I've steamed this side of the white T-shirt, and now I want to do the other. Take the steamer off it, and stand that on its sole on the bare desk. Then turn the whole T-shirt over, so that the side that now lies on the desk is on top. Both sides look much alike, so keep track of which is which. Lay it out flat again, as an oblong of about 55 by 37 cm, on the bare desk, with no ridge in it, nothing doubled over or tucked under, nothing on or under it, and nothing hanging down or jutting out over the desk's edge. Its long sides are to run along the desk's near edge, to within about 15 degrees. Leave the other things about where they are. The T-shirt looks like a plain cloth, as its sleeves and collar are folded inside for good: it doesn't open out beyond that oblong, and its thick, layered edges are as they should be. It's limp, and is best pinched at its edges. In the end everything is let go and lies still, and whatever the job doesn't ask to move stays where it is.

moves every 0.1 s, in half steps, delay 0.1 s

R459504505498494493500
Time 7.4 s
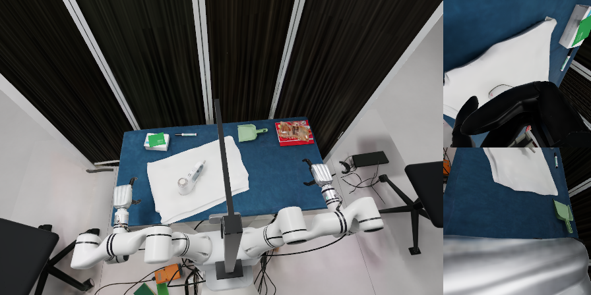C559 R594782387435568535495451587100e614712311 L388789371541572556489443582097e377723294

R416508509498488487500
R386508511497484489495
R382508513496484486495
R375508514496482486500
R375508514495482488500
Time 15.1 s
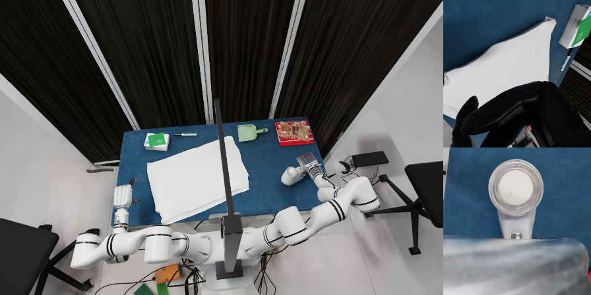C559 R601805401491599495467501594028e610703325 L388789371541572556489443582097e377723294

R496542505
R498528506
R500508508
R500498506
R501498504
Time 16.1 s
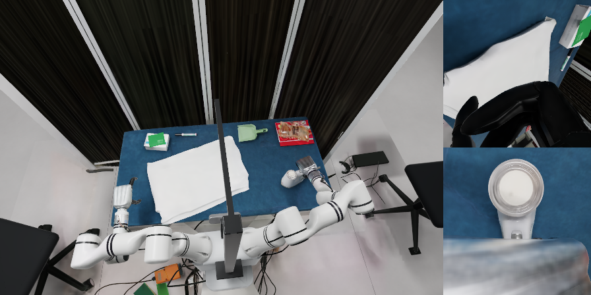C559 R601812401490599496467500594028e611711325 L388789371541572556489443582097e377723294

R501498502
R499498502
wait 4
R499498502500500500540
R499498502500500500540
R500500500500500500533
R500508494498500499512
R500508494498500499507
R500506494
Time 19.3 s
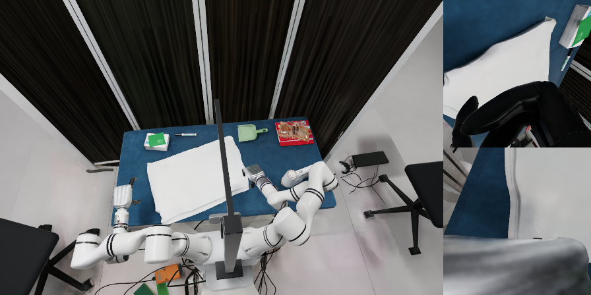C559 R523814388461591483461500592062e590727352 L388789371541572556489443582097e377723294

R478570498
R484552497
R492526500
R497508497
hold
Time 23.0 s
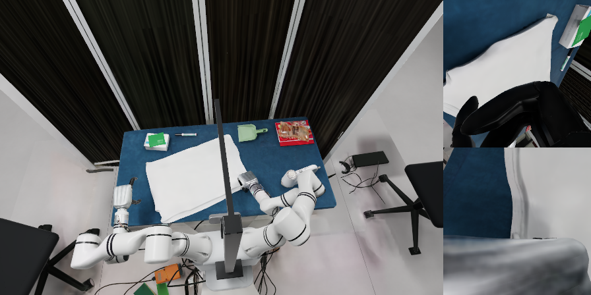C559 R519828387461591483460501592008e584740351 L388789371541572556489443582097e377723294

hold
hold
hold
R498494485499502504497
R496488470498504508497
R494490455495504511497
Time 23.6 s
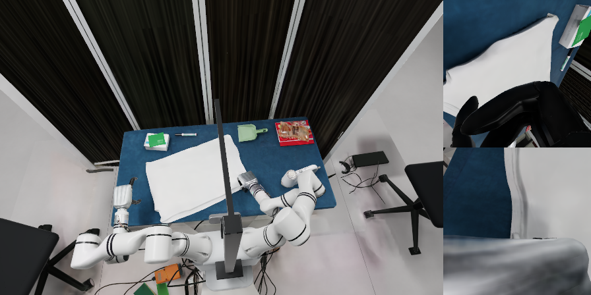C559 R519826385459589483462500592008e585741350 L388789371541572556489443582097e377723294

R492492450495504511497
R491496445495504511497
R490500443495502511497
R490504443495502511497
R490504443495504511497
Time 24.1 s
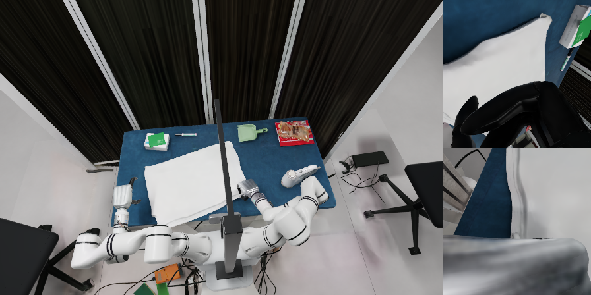C559 R516825372449584481464499593008e588745344 L388789371541572556489443582097e377723294

R492504448495504511497
R491502452495502511497
R493502458496502507497
R494502465496502505497
R497502480
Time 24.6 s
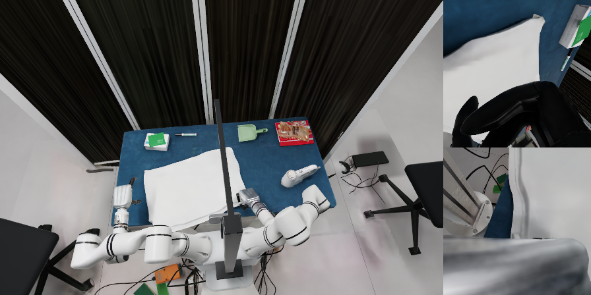C559 R514826361443579480467500594008e590750338 L388789371541572556489443582097e377723294

R498500491
hold
hold
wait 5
R518502501501502498497
R534502504501506496497
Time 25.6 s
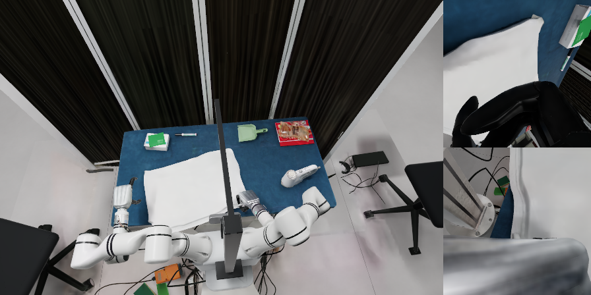C559 R515826360442579480467500594007e590751336 L388789371541572556489443582097e377723294

R550502506502508492497
R558500508502510492497
R562502510503514488497
R562502510504516487497
R554502507503516488497
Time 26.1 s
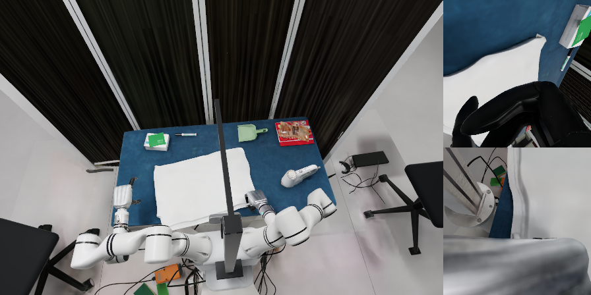C559 R528826362447584487476500597007e594749333 L388789371541572556489443582097e377723294

R552502507502514486497
R544502507501512488497
R536500506502512492497
R522500504501508496497
R508500502
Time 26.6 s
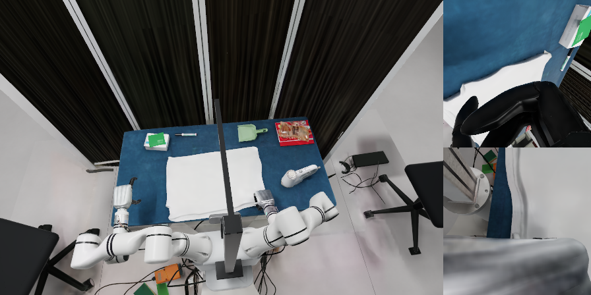C559 R537826363453588493485500599007e596750331 L388789371541572556489443582097e377723294

hold
hold
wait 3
R502500501500500500540
R502500501500500500540
R502500501500500500540
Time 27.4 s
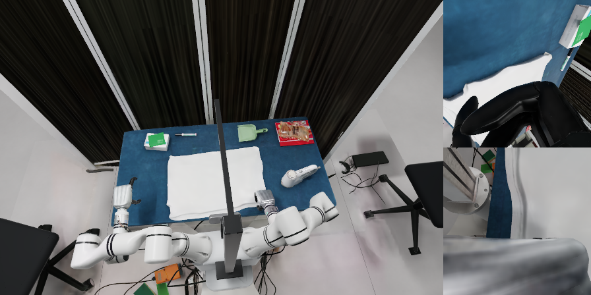C559 R538826363454588493486500599035e596750330 L388789371541572556489443582097e377723294

R500500500500500500531
R500500500500500500520
R500500500500500500509
hold
hold
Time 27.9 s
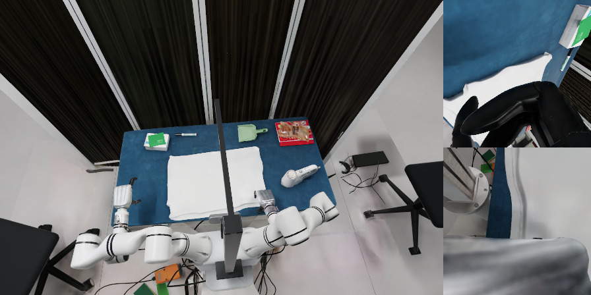C559 R538826363453588493486500599061e596748332 L388789371541572556489443582097e377722296

hold
R501476517 L515508521494500498500
R505452535 L531516542486500498500
R502442571 L553518568480502496493
R499446596 L562522580477502493493
R494452613 L570524587475504493493
R493460619 L570526589473504492500
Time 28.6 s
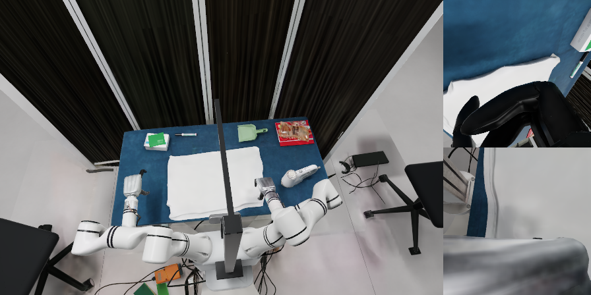C559 R538814381453588493486501599061e596735342 L399796387542581542487460591090e378719309

R487472623 L574524590473502492494
R483480624503500497500 L574524590474502495495
R477490622501500496505 L578524591475504493494
R473496621501500496505 L576526591475504493500
R471498621501500496505 L571528592474504495494
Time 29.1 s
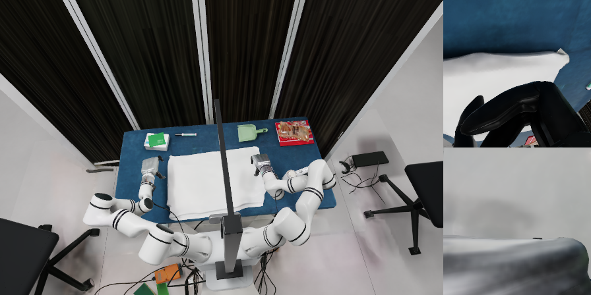C559 R535810410456589494487500599062e588723354 L414803407546586522486482597081e385716329

R470500618501500498505 L569532591474504495495
R469514614501500498505 L553548588483502495500
R472528611501500498505 L539564582488502497500
R477552581498498499505 L517576557492500500500
R484568556 L506570543
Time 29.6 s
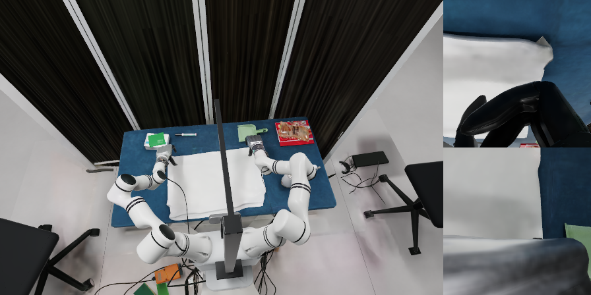C559 R530814441458591496488499599064e572724363 L427815429550587507487499599076e401719346

R487566530 L500558527
R489550518 L500544521
R491526508 L499522510
R494510500 L499508502
R496502501
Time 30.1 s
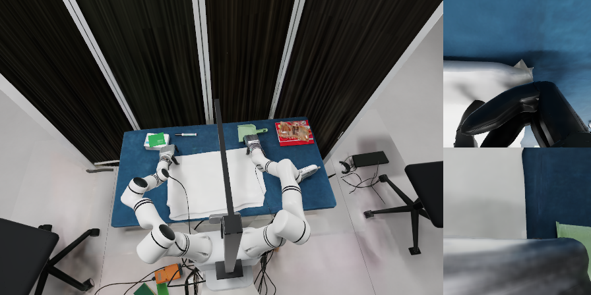C559 R528825448458591494488500599064e562735362 L427825435549587506487500599076e408731348

hold
hold
hold
hold
hold
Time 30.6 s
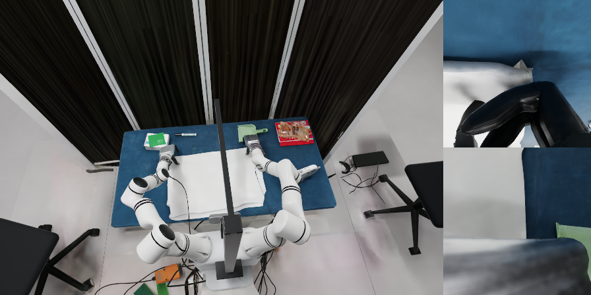C559 R528826448458591494487500599064e562736362 L427825435549587506487500599076e408732348

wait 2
R500508500 L500508500
R500516500 L500516500
R501512498 L501512498
R501508496 L500504500
R502506494
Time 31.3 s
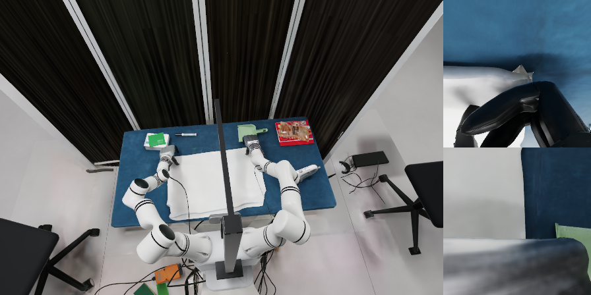C559 R528827448458591495487500599064e561737362 L427827435549587507487500599076e408733348

R502506494
R502506494
R502506494
R501504496
R501504496
R501504496
R501504496
R501504496
R501504496
R501504496
R501504496
R501504496
R501504496
R501500496500500500481 L501502498500500500477
R501498496500500500481 L501502498500500500477
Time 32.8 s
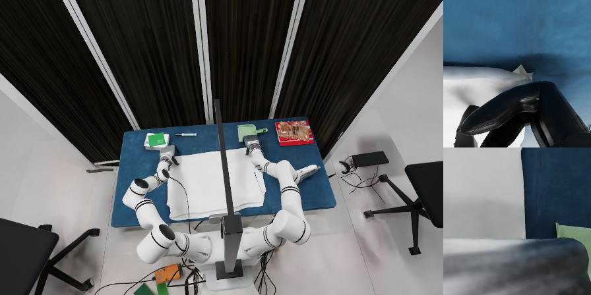C559 R528827448458591495487500599063e561737362 L427827435549587507487500599068e408734348

R501500498500500500473 L500502500500500500474
R501498502500500500482 L500502500500500500482
R501500502500500500477 L499502502500500500476
R503500505501502498484 L499502502500500500483
R501500502501500498484 L499504502500500500483
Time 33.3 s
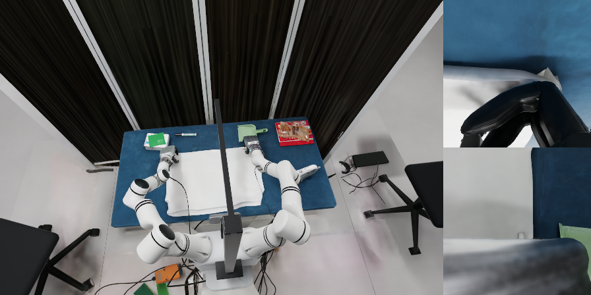C559 R528828447458590494487501599016e561737362 L427828435549587506488500599017e409734348

R499500504502500501489 L500504500501500498488
R501498504 L500502500501500498495
R501498504 L500500500500500500495
R501496504 L502498501500500500495
R501494504 L501498502
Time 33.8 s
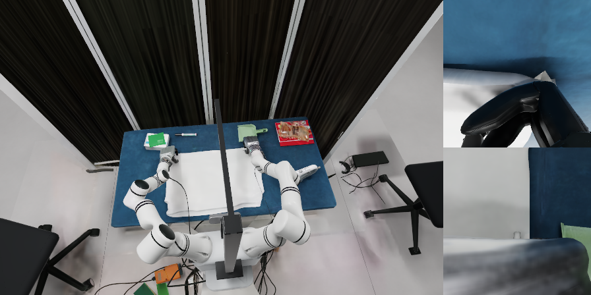C559 R528828447458590494487501599008e561738361 L427829435550587506488500599009e409735347

R501494504
R501494504
R501496504
R501496504
hold
hold
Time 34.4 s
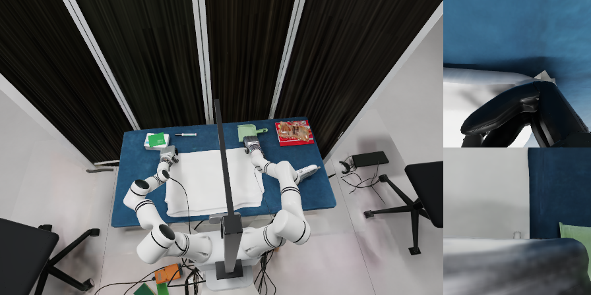C559 R528828447458590495488500599008e561736362 L427829435550587506488500599009e408733348

hold
R502476501 L502476501
R502452499 L504454501
R504422499499502502497 L507420506
R507402498 L507400504500502500495
R507388504501502504497 L507384512
R506386508 L506384514500504500495
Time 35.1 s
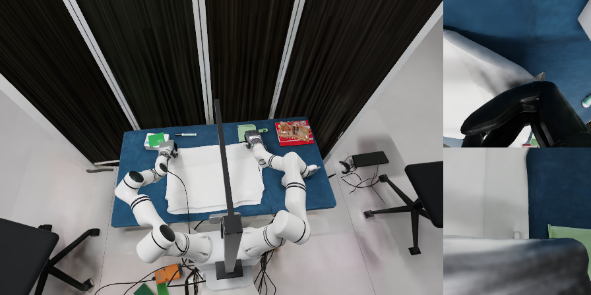C559 R529808447456590495489500599007e567719364 L428809436550586506488500599009e407715350

R506386514501502504497 L507384521
R505384518500502506497 L503386524
R503388524498502506497 L504388530501504502495
R504390530498504506497 L503392534
R503398532500504506497 L498400537
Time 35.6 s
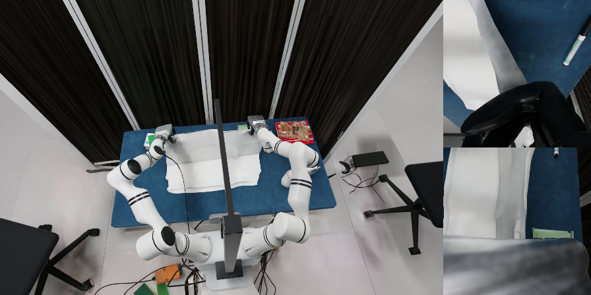C559 R530779452453588495490501600008e566696362 L430780443550586504491501600009e413693350

R501406532502502507497 L495406538
R500418529500502506497 L496420534
R499424527500502506497 L497426530501502502495
R497430526502504509497 L497436526
R498434522499508512497 L493442525
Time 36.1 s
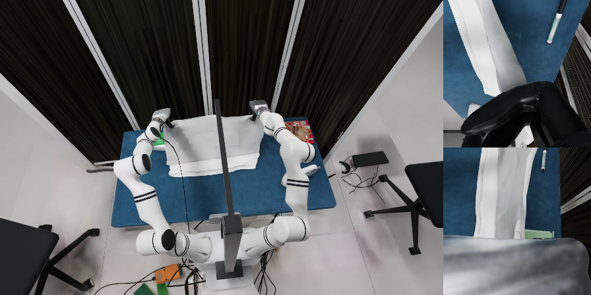C559 R531761458453588495489500599008e560685360 L431762450550586504492500600009e423683350

R501450517497506510497 L496452520
R500458515499506510497 L497460516
R499466512500504506497 L498468514
R499470510 L499474512499502502495
R500476508 L499478510
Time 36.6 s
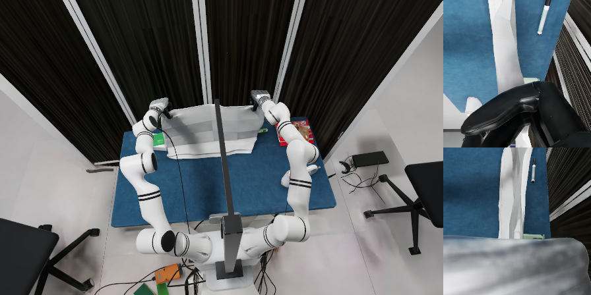C559 R532748463449586496492499600008e564686360 L431749456550586504492500600009e428681351

R500480508499502504497 L498480508
R499490504 L497492503
hold
R498504499 L498504499
L498504499
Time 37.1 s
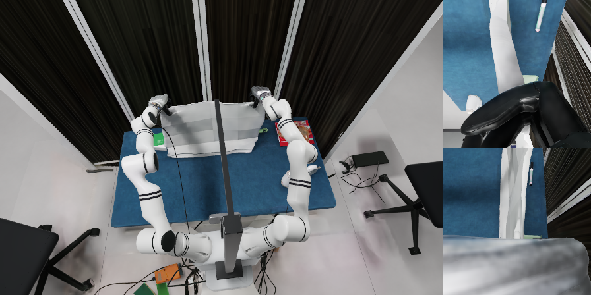C559 R532745464448585497493499600008e563687360 L431746457550586504492500600009e429682351

L496504499
hold
hold
hold
hold
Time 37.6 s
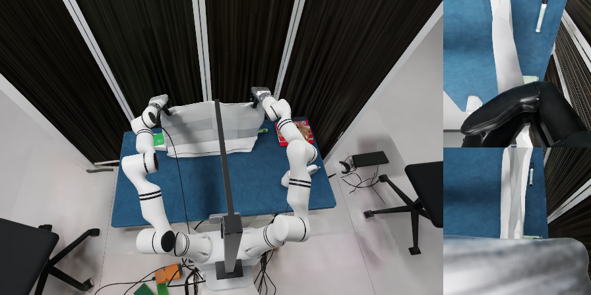C559 R531745464447585496493500600008e563687360 L430747457550587504492500600009e429682351

hold
hold
hold
hold
hold
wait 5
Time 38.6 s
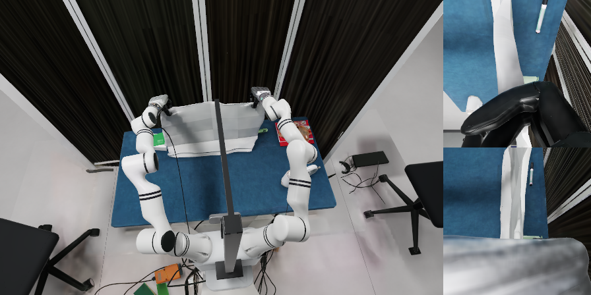C559 R531745464447585496493500600008e563687360 L430747457550587504492500600009e429682351

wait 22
R500494500 L500494500
R500488500 L500488500
R501486498 L500482500
R498484499 L499480502
R498482499 L499480502
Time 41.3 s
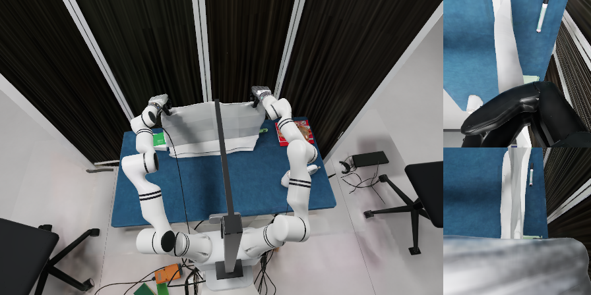C559 R532743464448585496493500600008e563687360 L430745456550587503492500600009e429682351

R498484499 L499480502
R498488499 L499486502
R498494499 L499490502
L499494502
L499494502
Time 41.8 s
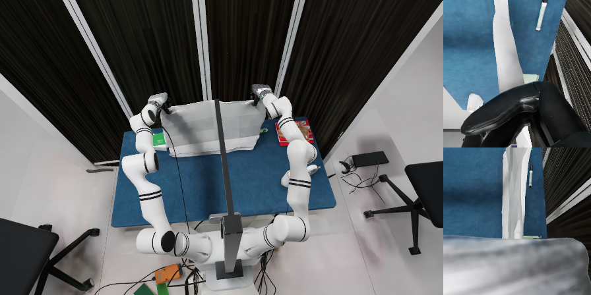C559 R532741464447585497493500600008e563687360 L430743456550587503492500600009e429681351

L499496502
hold
hold
hold
hold
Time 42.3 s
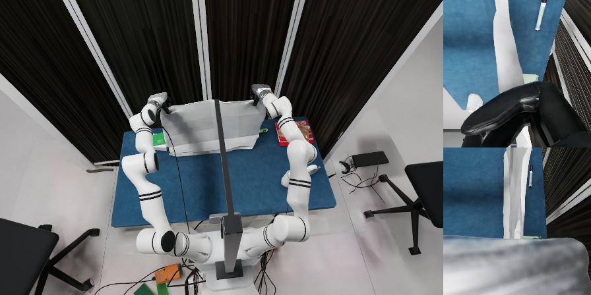C559 R531741464447585497493500600008e563687360 L430743457550587504492500600009e429681351

hold
R502496501 L500496500
R504492499 L498492499
R504490501 L498490499
R502490501 L496488501
R502496501 L498492501
L498496501
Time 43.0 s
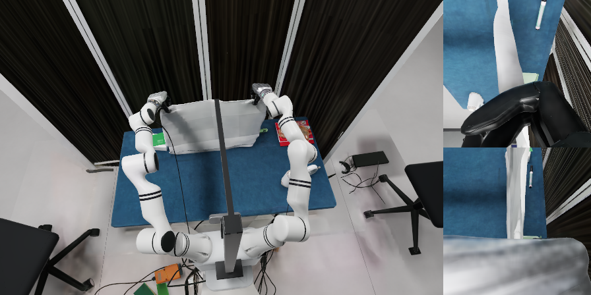C559 R532739464447585496493500600008e563686360 L430741457550587504492500600009e429681351

hold
hold
hold
hold
hold
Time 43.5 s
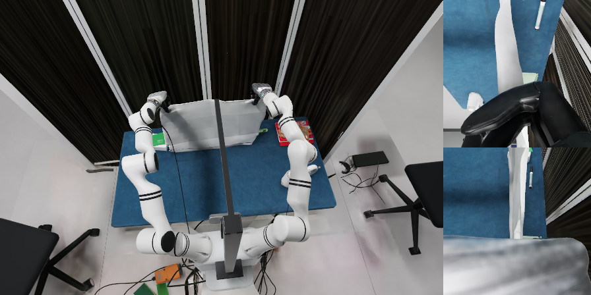C559 R532739464447585496493500600008e563686360 L430741457550587504492500600009e429681351

hold
hold
hold
hold
hold
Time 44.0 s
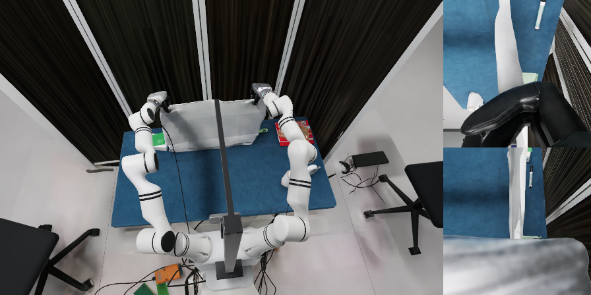C559 R532739464447585496493500600008e563686360 L430741457550587504492500600009e429681350

hold
R501502473499500502497 L501504473501500498495
R503506447501500504497 L505506447501500496495
R514508425508498502497 L513508420505500491495
R516506423511498499497 L516510409511502491495
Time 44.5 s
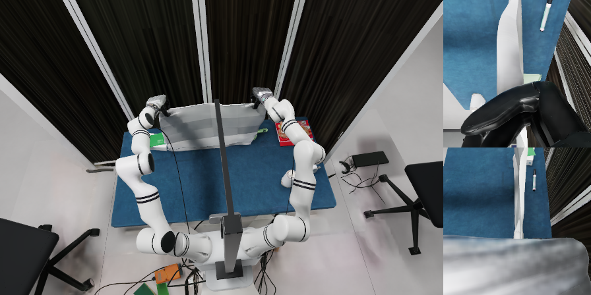C559 R531741456443582498494499600008e568680355 L430742450550586505493499600009e426675345

R514506444508494494497 L511506441507500492495
R513512454508496494497 L511508441510498493495
R507510456509498498497 L507504460509500496495
R511514434516494496497 L512512439510500493495
R511522418526496503497e601542469 L511518426526502495495
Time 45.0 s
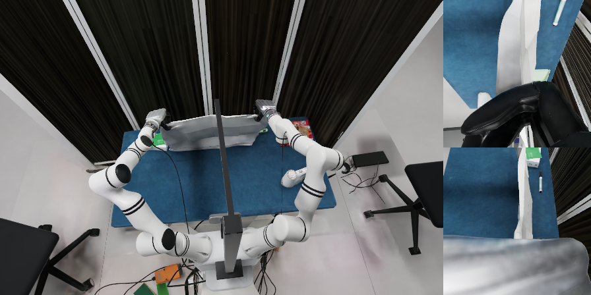C559 R533744439440580505495490599008e578675345 L432745433554583513493489599009e408671331

R513534412535496502497 L513534406531502494495
R512542422540498505497 L513542412535502494495
R509554426540498507497 L513552420539502495495
R509564426535498508496 L513568420533500493495
R507570427531498509496 L510572422529500494495
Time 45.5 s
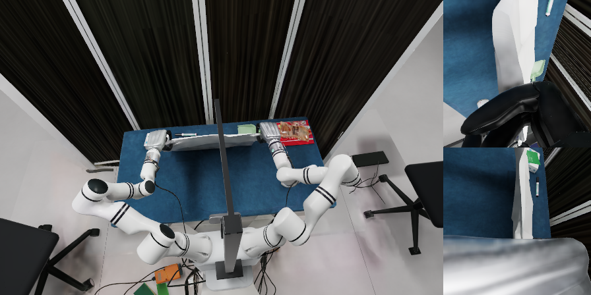C559 R536754421437573527492460591008e597695342 L434754414556575536495460592009e391687326

R505572424525500507496 L508574423524500495495
R503572424521500506496 L506576423522498496495
R503570424517500505496 L505574424518496497495
R503570424514500502496 L507574425514498496495
R503570426512500501496 L506572429511498497495
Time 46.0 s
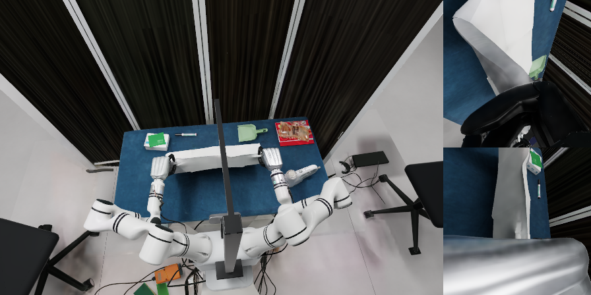C559 R538774400435563542493440580009e602733334 L436774393557564552495440580009e383726321

R502570428510500503496 L504572430508498500495
R503556440505500504496 L502560442
R503544455503500503496 L503548455502498499496
R500520477 L500524477
R500504492 L498508493
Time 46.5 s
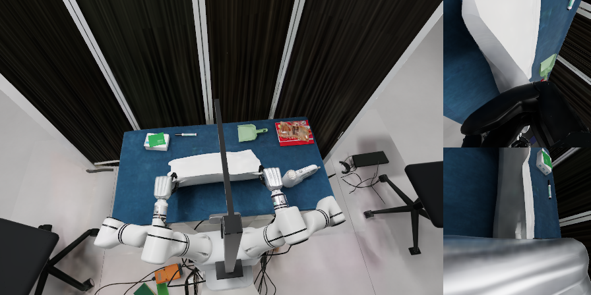C559 R539787387434561545494436577009e600748325 L437787380557561555495436577009e386742313

hold
hold
hold
R503518476 L501518473
R504538451501502498496 L503538447501498502496
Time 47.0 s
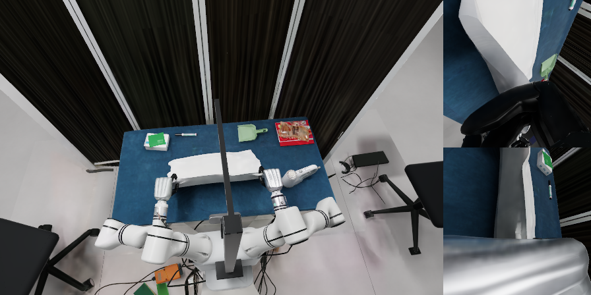C559 R539788386434560545494436576009e599750322 L437788378557560555495435576009e387746310

R504558435 L504558430
R507562431499504498496 L505562424497496503496
R507570433497504495496 L505570426494496505496
R507572440495506494496 L506572431494494505496
R507574446492506493496 L504576437492494506496
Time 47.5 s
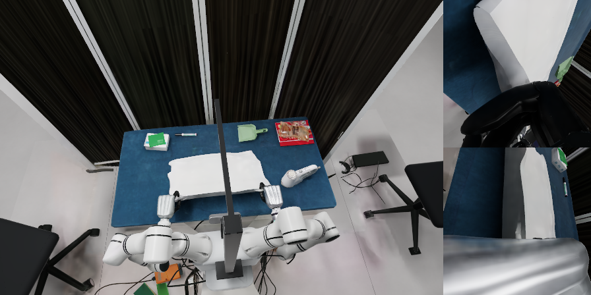C559 R540805369437563545494438578009e594759310 L439804360554564555495438578009e393756297

R508576450490506493495 L505576441488494505496
R507568460486506492495 L503570453486494506496e529520450
R505560468485506494495e488510463 L500564463484496506496e520512460
R505548476485504496495e494504469 L499550475484496504496
R505540483487502496495 L499542481487496502496
